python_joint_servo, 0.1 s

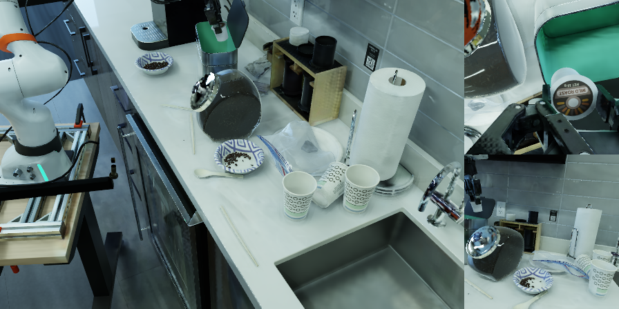R joints -68 -42 79 -111 41 115 7, 552 268 290, 27 -1 -96, 12 99 3, 50. Camera 506 -1091 921, 5 76 -65, 100 -6 0
arm.servo_j([-1.189, -0.734, 1.382, -1.934, 0.713, 2.010, 0.118])
arm.gripper.move(0.050)

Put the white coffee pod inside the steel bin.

arm.servo_j([-1.207, -0.759, 1.432, -1.853, 0.698, 1.965, 0.198])
arm.gripper.move(0.009)
